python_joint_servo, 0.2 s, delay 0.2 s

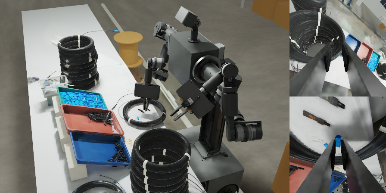R joints 120 -106 29 105 19 -114 24, 267 -64 60, 17 26 -95, -77 64 4, 9. L joints -18 16 108 113 -101 -129 109, 335 491 419, 77 -3 -64, 32 -84 43, 18. Camera 830 1476 1274, -28 -78 -56, -94 34 0
right.servo_j([2.100, -1.850, 0.511, 1.830, 0.327, -1.987, 0.419])
right.gripper.move(0.009)
left.servo_j([-0.317, 0.282, 1.893, 1.979, -1.759, -2.255, 1.907])
left.gripper.move(0.018)

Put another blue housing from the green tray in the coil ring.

right.servo_j([2.072, -1.874, 0.459, 1.854, 0.348, -2.025, 0.413])
right.gripper.move(0.004)
left.gripper.move(0.017)
